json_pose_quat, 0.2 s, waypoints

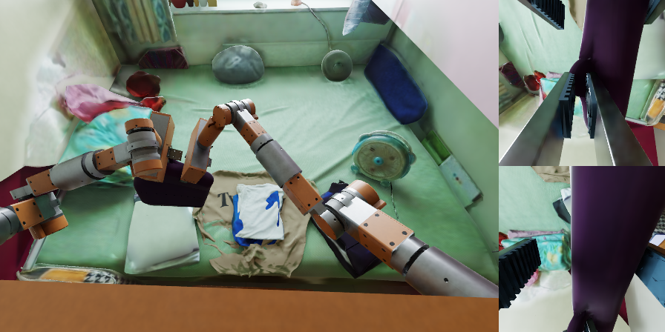R 503 214 427, 14 48 -86, -99 4 -14, 76. L 498 266 481, 46 21 -86, -89 12 -45, 9. Base. Camera 61 0 1022, 61 2 -79, 3 -100 -1
{"right": {"position": [0.503, 0.214, 0.427], "rotation": [0.229, -0.682, 0.684, 0.125], "gripper": 0.076}, "left": {"position": [0.498, 0.266, 0.481], "rotation": [0.248, -0.658, 0.705, -0.086], "gripper": 0.009}, "base": [0.000, 0.000, 0.000]}

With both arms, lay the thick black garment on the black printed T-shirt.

{"right": {"position": [0.503, 0.215, 0.427], "rotation": [0.227, -0.682, 0.684, 0.125], "gripper": 0.036}, "left": {"position": [0.498, 0.266, 0.482], "gripper": 0.000}, "base": [0.000, 0.000, 0.001]}
